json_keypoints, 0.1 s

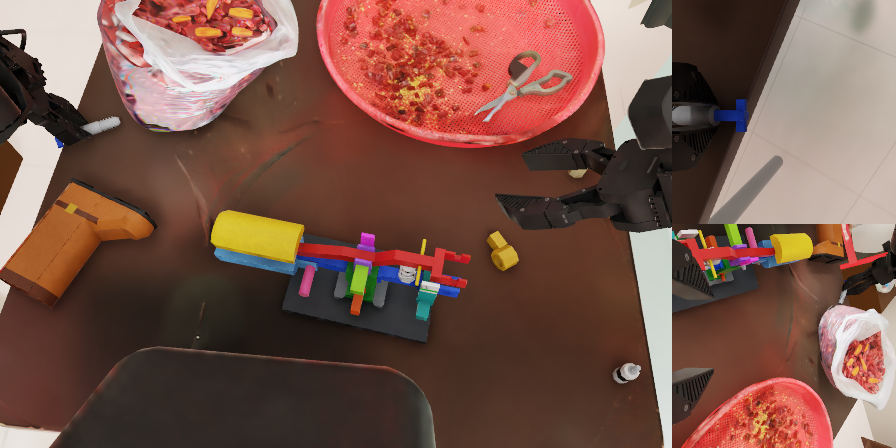R 441 -232 239, 38 64 -67, 86 -50 0, 66. L 620 453 21, 26 -16 -95, 87 46 16, 20. Camera 73 -45 819, 45 4 -89, 9 -100 0
{"right": {"points": [396.1, -308.7, 319.1, 404.0, -210.4, 238.3, 478.3, -253.7, 238.7]}, "left": {"points": [588.1, 472.6, 135.5, 636.9, 462.7, 24.5, 602.2, 444.2, 18.0]}}

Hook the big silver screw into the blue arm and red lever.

{"right": {"points": [395.9, -306.6, 320.1, 404.6, -208.7, 239.5, 477.1, -250.6, 240.0]}, "left": {"points": [587.9, 473.1, 138.3, 632.0, 460.4, 26.5, 607.7, 447.4, 21.9]}}
